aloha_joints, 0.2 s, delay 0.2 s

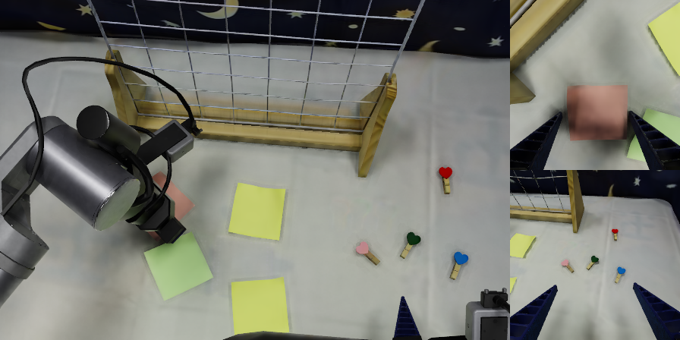R joints 47 -20 14 -143 -6 31 -87, 248 -216 109, 81 12 -58, 14 -99 0, 103. L joints -25 32 -25 -98 36 83 97, 374 177 13, 20 -17 -97, -66 -75 -1, 91. Camera 137 14 876, 33 2 -94, 7 -100 0
[-0.435, 0.562, -0.429, -1.704, 0.628, 1.450, 1.699, 0.88, 0.823, -0.352, 0.246, -2.495, -0.107, 0.547, -1.527, 1.00]

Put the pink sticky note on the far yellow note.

[-0.435, 0.560, -0.432, -1.698, 0.627, 1.444, 1.700, 0.66, 0.823, -0.352, 0.246, -2.495, -0.107, 0.547, -1.527, 1.00]
